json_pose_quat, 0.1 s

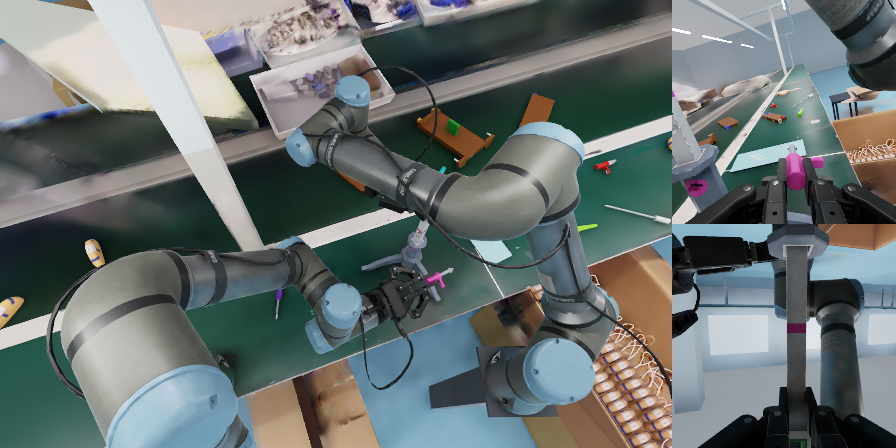R 314 -145 301, -82 -58 -2, 58 -82 -1, 17. L 217 -177 139, 45 -88 -15, -88 -40 -24, 18. Camera -80 39 1008, 46 1 -89, -1 -100 -2
{"right": {"position": [0.314, -0.145, 0.301], "rotation": [0.211, 0.678, 0.218, -0.669], "gripper": 0.017}, "left": {"position": [0.217, -0.177, 0.139], "rotation": [0.269, 0.593, -0.475, 0.592], "gripper": 0.018}}

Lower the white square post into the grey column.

{"right": {"position": [0.314, -0.145, 0.286], "rotation": [0.211, 0.678, 0.217, -0.669], "gripper": 0.000}, "left": {"rotation": [0.269, 0.592, -0.475, 0.593], "gripper": 0.000}}
